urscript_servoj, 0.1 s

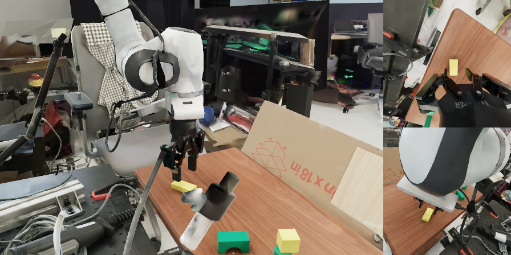R joints 43 32 -20 -132 30 160 56, 477 157 47, -1 0 -100, 86 52 -1, 60. Camera 197 -553 479, 36 85 -38, 92 -39 0
servoj([0.7486, 0.5653, -0.3557, -2.3108, 0.5231, 2.7998, 0.9734])
rq_move(80)

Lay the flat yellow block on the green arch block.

servoj([0.7195, 0.6009, -0.3232, -2.3003, 0.5409, 2.8319, 0.9375])
rq_move(81)
